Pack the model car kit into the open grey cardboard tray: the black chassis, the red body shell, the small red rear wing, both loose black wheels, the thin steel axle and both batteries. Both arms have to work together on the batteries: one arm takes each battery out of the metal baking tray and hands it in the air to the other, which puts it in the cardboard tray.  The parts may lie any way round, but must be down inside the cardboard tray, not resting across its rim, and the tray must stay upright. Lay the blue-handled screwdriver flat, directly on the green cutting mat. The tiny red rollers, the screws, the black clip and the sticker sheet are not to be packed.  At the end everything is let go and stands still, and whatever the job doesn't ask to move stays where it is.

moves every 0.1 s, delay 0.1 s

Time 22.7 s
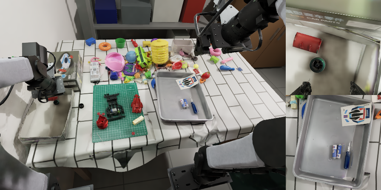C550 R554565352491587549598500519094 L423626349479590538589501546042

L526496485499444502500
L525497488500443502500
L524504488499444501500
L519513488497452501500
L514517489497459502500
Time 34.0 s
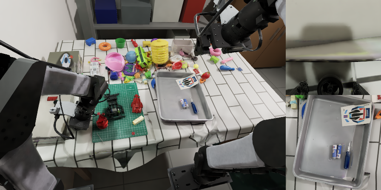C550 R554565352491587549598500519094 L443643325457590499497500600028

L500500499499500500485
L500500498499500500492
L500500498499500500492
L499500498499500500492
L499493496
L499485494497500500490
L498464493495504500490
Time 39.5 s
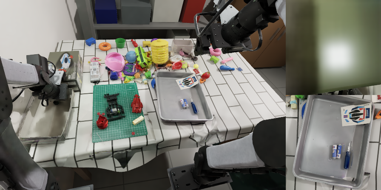C550 R554565352491587549598500519094 L418642358497590543600499508032

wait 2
L500493499
L501487497498500500500
L502467493496499499500
L502448490495497498500
L507433483495492499500
L513429475494486499500
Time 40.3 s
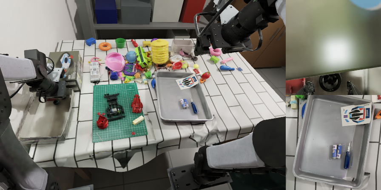C550 R554565352491587549598500519094 L418633358497591541600499510032

L531448455488481498500
L545468440484478497500
L555485427480475495491
L557495421479473494491
L556501417478471494495
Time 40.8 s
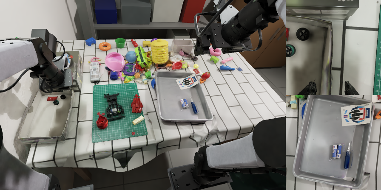C550 R554565352491587549598500519094 L438617344495595530596496528023

L554501417478469494500
L555500419479469494500
L555499421479468493500
L549506430482471494500
L542513439484473494500
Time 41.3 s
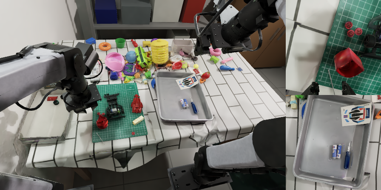C550 R554565352491587549598500519094 L465617321500599510585495552023

L525526458489481496500
L512534475494488497500
L500530486496493500500
L494523491498496502500
L495512495498498502500
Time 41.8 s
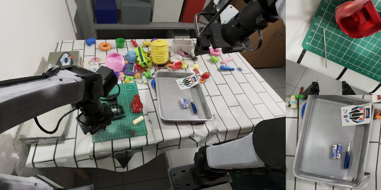C550 R554565352491587549598500519094 L472627311502600502578498562023

L495509493497498502500
L496505493497499502500
L495505492497499502500
L494505491496499502500
L494505490496499502500
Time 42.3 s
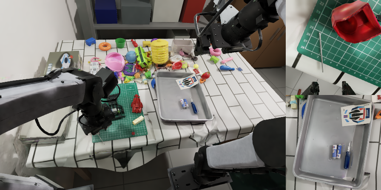C550 R554565352491587549598500519094 L472629312502600503578497562023

L495503492496499502500
L496502493497499502500
L496501495497499502500
L496501495498499502500
L497500495
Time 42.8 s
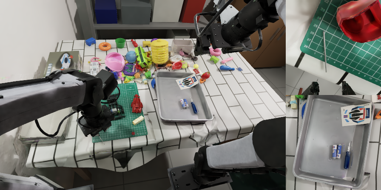C550 R554565352491587549598500519094 L472630310501600501578499563023

L497500496
L498500498
hold
hold
hold
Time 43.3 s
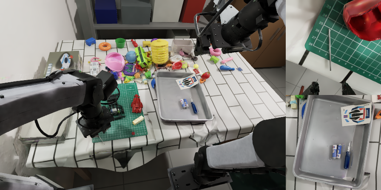C550 R554565352491587549598500519094 L471630309500600499577500564023

L500507502501499500500
L500515504501497499500
L502523507503497499500
L505527514505498497500
L506524516506498497500
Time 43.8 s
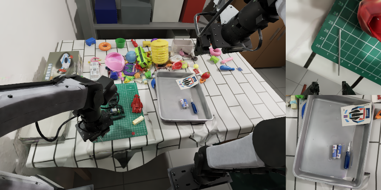C550 R554565352491587549598500519094 L470636307498600496576504565023

L506520516506499497500
L506514515506499497500
L505512514506499497500
L504509511504499498500
L502507508503499499500
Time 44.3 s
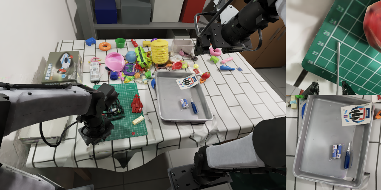C550 R554565352491587549598500519094 L470642308499600497576503565023

L502504508503499499500
L502503508503500499500
L503502509503500498500
L503502509503500498500
L503501509503500498500
L503501509503500498500
L503501508503500498500
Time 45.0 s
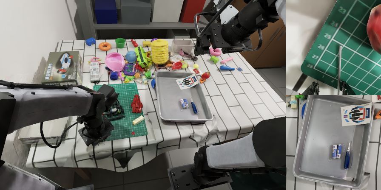C550 R554565352491587549598500519094 L470643308499600497575503566023

L503501507503500499500
L502501505
L502501504
L501501502
hold
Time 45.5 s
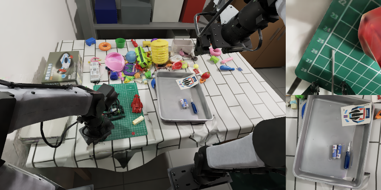C550 R554565352491587549598500519094 L470643309500600498575501566023

hold
hold
L500501500500500500477
L500501500500500500477
L500501499499500500493
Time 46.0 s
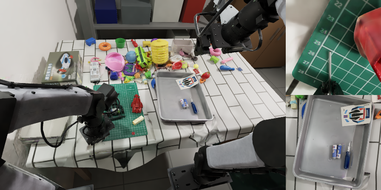C550 R554565352491587549598500519094 L470643310500600499575501566004

L500501498
L500501498
L500501498
L499494496
L498487494497501501500
L496466492496504501500
L493446488494507501500
L481437495497512500500
L468438497499516499500
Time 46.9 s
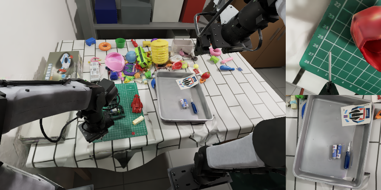C550 R554565352491587549598500519094 L469634312499600499577501563001

L444457498498523500500
L429472500497531500500
L421482504498537500500
L422485509501542500500
L429494514503543501500
